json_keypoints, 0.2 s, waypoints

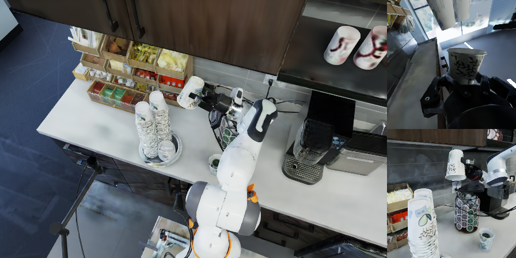R 513 267 515, -14 90 42, -93 -26 24, 71. Camera -126 11 1337, 49 19 -85, 36 -93 0
{"arm": {"points": [529.9, 158.9, 465.1, 555.5, 278.5, 503.9, 470.3, 254.8, 526.2]}}

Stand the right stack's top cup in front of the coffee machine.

{"arm": {"points": [520.3, 120.6, 451.4, 550.3, 235.6, 499.9, 468.4, 208.3, 529.5]}}
